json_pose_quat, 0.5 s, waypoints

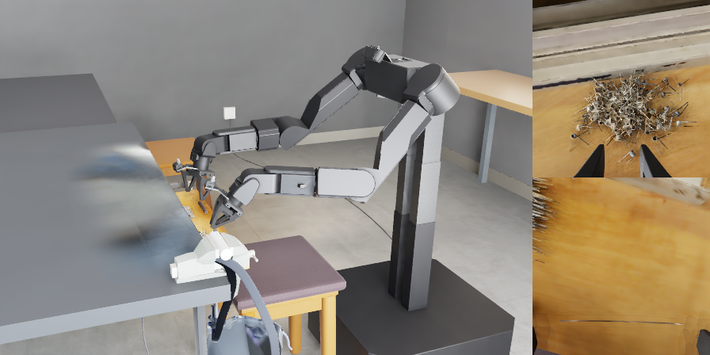R 643 -223 22, 26 8 -96, 26 -97 -1, 99. L 668 113 52, 65 -11 -75, -18 -98 0, 22. Camera 1087 1681 787, -33 -88 -34, -94 35 0
{"right": {"position": [0.643, -0.223, 0.022], "rotation": [0.021, -0.982, -0.130, -0.136], "gripper": 0.099}, "left": {"position": [0.668, 0.113, 0.052], "rotation": [0.029, 0.932, -0.083, 0.351], "gripper": 0.022}}

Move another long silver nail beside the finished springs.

{"right": {"position": [0.646, -0.223, 0.008], "rotation": [0.016, -0.982, -0.126, -0.138]}, "left": {"position": [0.605, 0.151, 0.060], "rotation": [0.029, 0.930, -0.084, 0.357], "gripper": 0.023}}
